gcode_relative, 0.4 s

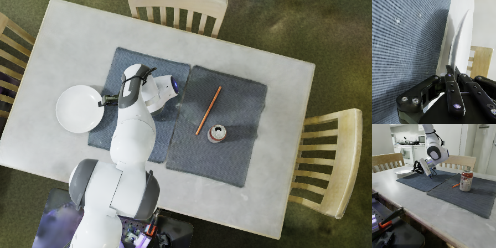R 558 195 42, -34 82 -47, -20 42 88, 7. Camera 391 -190 1253, 14 3 -99, 26 -97 1

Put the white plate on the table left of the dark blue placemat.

G91 G1 X9.7 Y37.7 Z-0.2 A-0.2 B-0.3 C-3.3 S0.0
